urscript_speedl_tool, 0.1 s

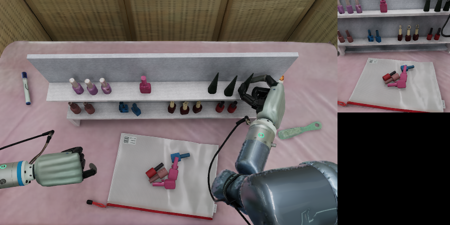R 204 587 310, -56 1 83, 83 2 56, 15, tips -26 97 109, -47 116 132, -43 80 86, -55 81 70, -70 83 57. L -241 708 117, 20 96 18, 98 -19 -9, 31, tips 5 93 119, 22 124 140, 25 80 89, 38 82 73, 54 83 61. Camera 857, 0 93 36, 100 0 0

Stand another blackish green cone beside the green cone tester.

speedl(in_tool([0.002, -0.002, -0.005, 0.00, 0.00, 0.00]), a=5) # right
rq_move(176) # right
set_thumb([0.000, 0.000, 0.000]) # right
set_index([0.000, 0.000, 0.000]) # right
set_middle([0.000, 0.000, 0.000]) # right
set_ring([0.000, 0.000, 0.000]) # right
set_little([0.000, 0.000, 0.000]) # right
speedl(in_tool([0.018, 0.140, 0.086, 0.22, -0.12, 0.11]), a=5) # left
rq_move(202) # left
set_thumb([0.000, 0.000, 0.000]) # left
set_index([0.000, 0.000, 0.000]) # left
set_middle([0.000, 0.000, 0.000]) # left
set_ring([0.000, 0.000, 0.000]) # left
set_little([0.000, 0.000, 0.000]) # left
